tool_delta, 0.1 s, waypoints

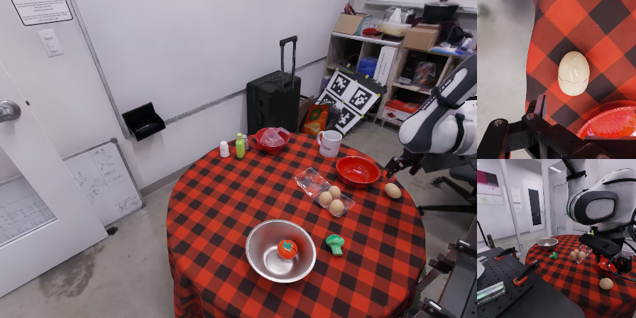R 538 632 653, -2 99 13, -98 0 -20, 88. Camera 737, -3 63 78, 100 4 0

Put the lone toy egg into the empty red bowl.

R502493571500500500500
